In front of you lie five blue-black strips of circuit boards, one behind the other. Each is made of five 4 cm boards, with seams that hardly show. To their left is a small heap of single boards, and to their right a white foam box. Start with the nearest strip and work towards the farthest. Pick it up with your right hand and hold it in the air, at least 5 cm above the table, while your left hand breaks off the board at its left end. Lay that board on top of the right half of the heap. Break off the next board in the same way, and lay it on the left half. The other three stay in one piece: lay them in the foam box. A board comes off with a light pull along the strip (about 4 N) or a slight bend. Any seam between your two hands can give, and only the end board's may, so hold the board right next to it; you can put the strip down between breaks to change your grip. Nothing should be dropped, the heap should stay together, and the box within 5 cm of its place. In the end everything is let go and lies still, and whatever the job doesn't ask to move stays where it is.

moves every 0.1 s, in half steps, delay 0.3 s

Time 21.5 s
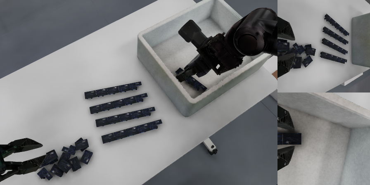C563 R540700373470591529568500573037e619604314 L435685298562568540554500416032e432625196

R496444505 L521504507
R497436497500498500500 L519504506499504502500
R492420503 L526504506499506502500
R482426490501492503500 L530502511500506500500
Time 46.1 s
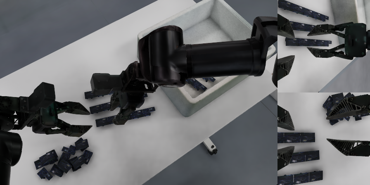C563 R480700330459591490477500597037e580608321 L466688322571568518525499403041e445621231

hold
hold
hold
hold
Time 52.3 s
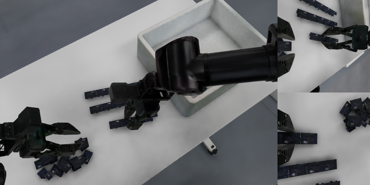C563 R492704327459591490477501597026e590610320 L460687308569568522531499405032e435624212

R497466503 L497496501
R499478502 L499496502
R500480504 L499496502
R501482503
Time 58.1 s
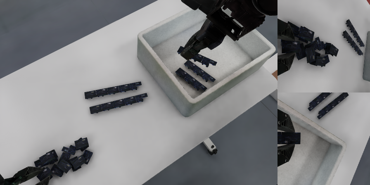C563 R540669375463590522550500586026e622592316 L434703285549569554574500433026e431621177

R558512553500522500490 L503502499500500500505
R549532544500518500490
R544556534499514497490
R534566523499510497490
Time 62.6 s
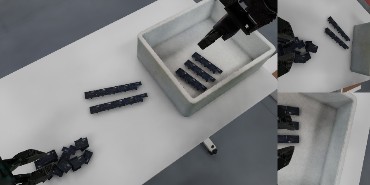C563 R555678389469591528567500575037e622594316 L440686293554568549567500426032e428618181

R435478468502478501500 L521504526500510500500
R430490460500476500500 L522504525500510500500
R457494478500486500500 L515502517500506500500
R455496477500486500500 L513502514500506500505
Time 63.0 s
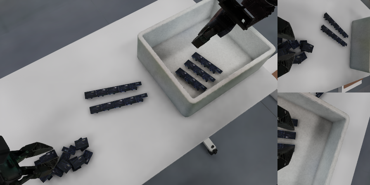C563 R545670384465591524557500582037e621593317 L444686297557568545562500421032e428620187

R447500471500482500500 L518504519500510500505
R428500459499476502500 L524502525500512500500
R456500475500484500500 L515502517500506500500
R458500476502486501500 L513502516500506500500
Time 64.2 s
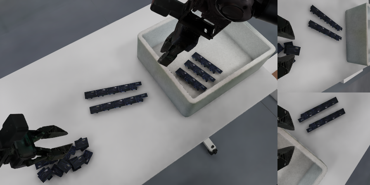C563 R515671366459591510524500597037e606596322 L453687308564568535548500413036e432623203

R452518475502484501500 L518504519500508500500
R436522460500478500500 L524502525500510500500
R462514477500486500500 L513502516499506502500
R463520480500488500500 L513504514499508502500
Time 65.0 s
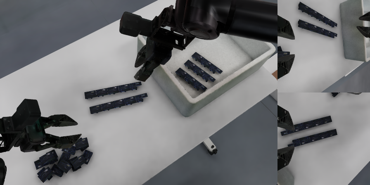C563 R496678355457590500501500600037e594599324 L459687316567568529539500408036e435623215

R460540481500486500500 L515504517498508499500
R454552470500482500500 L519502521500510500500
R474536480501490498500 L512502514499506502500
R475534481501492498500 L509504510499504502500
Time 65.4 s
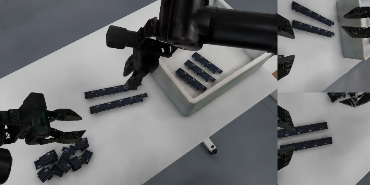C563 R488684351458590496491500600037e587601324 L462687319569568526535500406040e438622221

R468536482500488500500 L511504509500506500500
R467540475498486499500 L513502510498506499500
R477536484501490498500 L508502508
R482522490 L506502507
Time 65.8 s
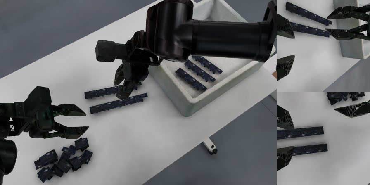C563 R481691346458590493483500598037e580604323 L464688322570568523531501405040e440621226

R487518490500496500500 L507502505499504502500
R485516494500496500500 L507502505
R488516493498494499500 L507500505
R490514493 L506502502500504500500
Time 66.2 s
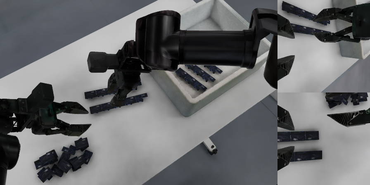C563 R477696344459591491478500598037e574606322 L465688323570568522530500405040e442621229

R493512497501496498500 L506502502
R489512495 L505504504
R489510495502496501500e490512492 L506504502
R493508497e496512494 L506502502
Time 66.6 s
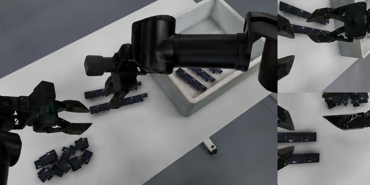C563 R475699342459591489475501597037e572607321 L466688324570568521528500404040e443620231

R496506494
R496500498
hold
hold
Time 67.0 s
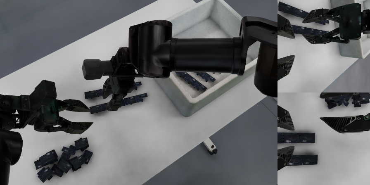C563 R474701341459591489473500596037e570609320 L466688325570568521528500404040e444620232

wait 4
R500516500
R500532500
R503540497
R505536498
R503520497498500499462
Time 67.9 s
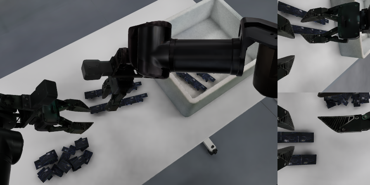C563 R473703342459590489473499596037e570609319 L467688325570568520528500404040e444620233

R503510497498500499462
R503504499500500500472
R503504499501500498475
R505476493501500498475
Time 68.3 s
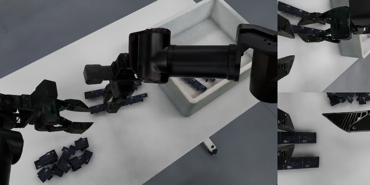C563 R473707342459590488473500596026e569611318 L467688325570568520528500404041e444620233

R507450490500500500475
R518426467
R534422445
R535436437
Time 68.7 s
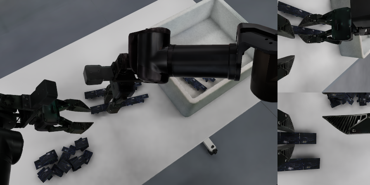C563 R474703340460591488473501596026e572610319 L467688325570568520528500404041e444620233

R530450445
R518474468
R507490490
hold
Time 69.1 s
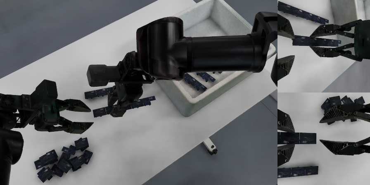C563 R481690330459591489474500596026e580607322 L467688325570568520528500404041e444620233

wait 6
L522506505
L543510512500502500500
L552512511
L544510510
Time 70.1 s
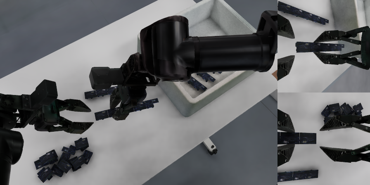C563 R481689328459591489473500596026e583606322 L467688325570568520528500404041e445620233

L522508505500502500460
L510504502500502500460
L498502499500500500468
L498500499500498500474
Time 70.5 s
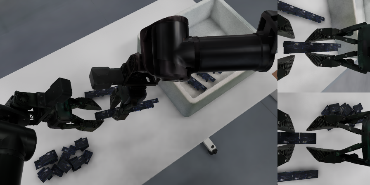C563 R482689328459591489473500596026e583606322 L476690327571568519526500403032e447621234

L498500499500498500474
L497500501500500500474
L484500496
L471500492
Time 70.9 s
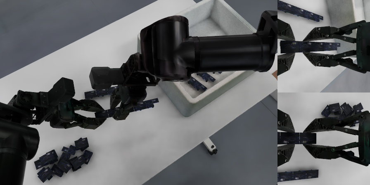C563 R482689329459591489473500596026e583606322 L476690327571568519526500403026e447621234

R500522500 L453502472500492500490
R500542500 L444504457500486500490
R503544499 L461504460500490500490
R503544499 L483502454500488500490
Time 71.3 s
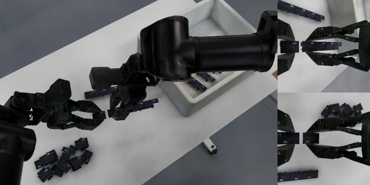C563 R481690329459590489473500596026e583607322 L471690325570568520527500404026e445622231

R499548502 L485500442501482498490
R503558499 L482506425501480498490
R503536499 L493502454500490500490
R503524499 L496504453500490500490e480494435
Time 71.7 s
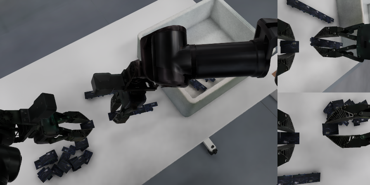C563 R481699328459590489473500596026e582610320 L464691315567569528538500408026e438624217

R497520501 L491504444503484499490
R500526500 L483518421497480501490
R500518500501500498514 L494528443498486499490
R499508502501500498510 L497540462501492498490
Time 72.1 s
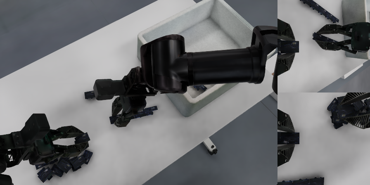C563 R481705328459590488473500596026e581613319 L461693305564568536548501412026e433625201

R499502502500500500508 L500538480
L498532488
R520502509 L500514500500500500514
R541504515 L504508500498500499506
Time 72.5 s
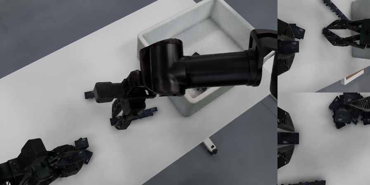C563 R481707328459591488473501596034e582613319 L459700296561568540555500416026e432625190

R554504516 L503502499500500500505
R553502514
R532502507500502500466 L503488499
R513502501501502498466 L503476499
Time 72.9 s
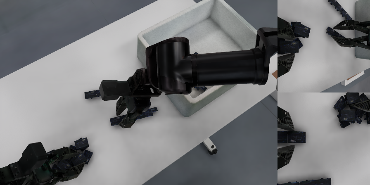C563 R488707330459591488473500596034e585613319 L459701296561568540555500416032e433625190

R500500496500500500474 L500460500
R499500497500500500475 L499450502
R499482497500500500475 L498444504
R499462497 L498444504
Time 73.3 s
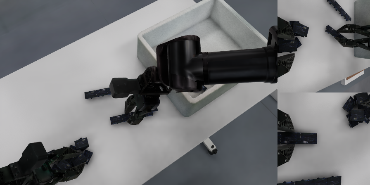C563 R492707332460591489474500597026e590612319 L460698295561568540555499416032e432624189

R497446503 L498456504
R496446505 L499472502
R497454503e510492502 L500482500
R497462503e508496501 L500484500
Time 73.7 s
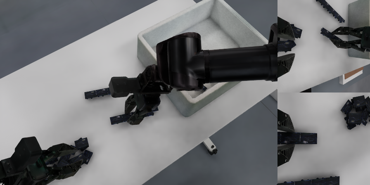C563 R492702331460591489474501597026e590610320 L459688296561568540555500416032e429621187

R497476501 L499488502
R499482502 L499492502
R499482502 L498496499
R499480502 L498496499
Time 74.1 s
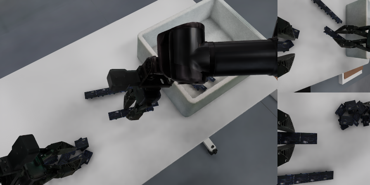C563 R492695331460591489474500597026e592608321 L460686296561568540555500416032e429620187

R499482502
R499482502
R497482501
R497486501
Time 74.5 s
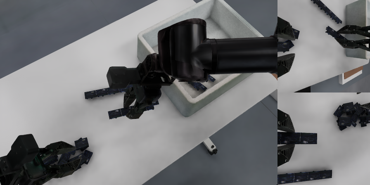C563 R492692331460591489474500597026e592607321 L459686296561568540555500416032e428620187

R499492502
R499496502
hold
hold
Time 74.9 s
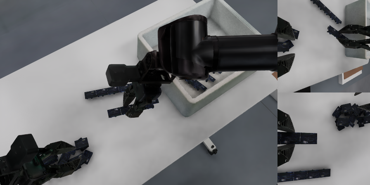C563 R492690331460591489474500597026e592606322 L459685296561568540555500416032e429620188

hold
L513502525500508500500
L524504551500516500500
L531504570500520500506
L527504570500518500506
L529504571500518500505
L519504547499512502500
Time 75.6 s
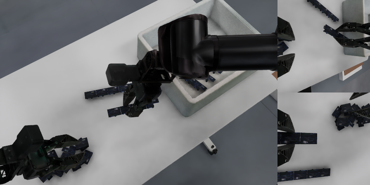C563 R492689331460591489474500597026e592606322 L463686303565568534546500411033e431622197

L519506547499512502505
L524508556499516502500
L536506569500520500500
L521504548500512500500
